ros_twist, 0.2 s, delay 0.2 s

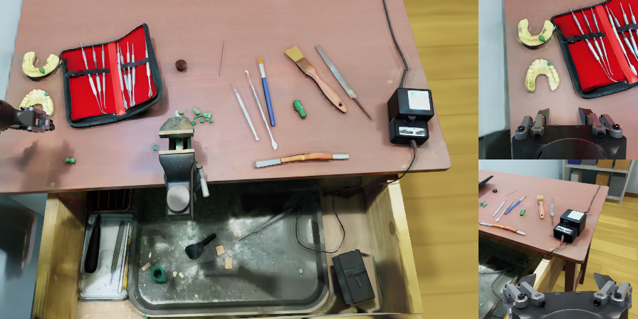R 295 -450 106, 74 31 -60, 39 -92 0, 90. L 529 328 54, 32 -2 -95, -10 -100 -1, 47. Camera 169 -25 719, 38 -2 -93, -6 -100 0

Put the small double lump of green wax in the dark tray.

right_twist: {linear: {x: 0.000, y: 0.000, z: 0.000}, angular: {x: 0.00, y: 0.00, z: 0.00}}
right_gripper: {position: 0.090}
left_twist: {linear: {x: -0.082, y: -0.050, z: -0.009}, angular: {x: 0.03, y: 0.02, z: -0.04}}
left_gripper: {position: 0.035}
